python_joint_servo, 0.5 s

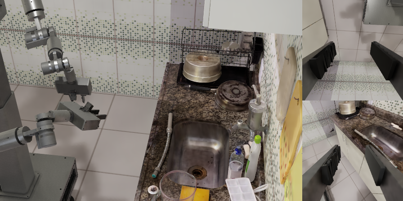R joints 107 -77 -81 -93 47 71 -47, 580 -195 268, 51 70 -50, 81 -59 0, 37. L joints 58 110 -39 -50 -4 109 20, 380 116 77, -1 31 -95, -100 -4 0, 52. Torso joints 357. Base. Camera 977 -1525 1447, -11 77 -63, 99 14 0
right.servo_j([1.868, -1.336, -1.408, -1.626, 0.814, 1.232, -0.824])
right.gripper.move(0.037)
left.servo_j([1.012, 1.920, -0.684, -0.880, -0.074, 1.908, 0.354])
left.gripper.move(0.052)
torso.move(0.357)
base.move(0.000, 0.000, 0.000)

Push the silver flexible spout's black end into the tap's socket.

right.gripper.move(0.036)
left.gripper.move(0.051)
base.move(0.024, -0.005, 0.000)
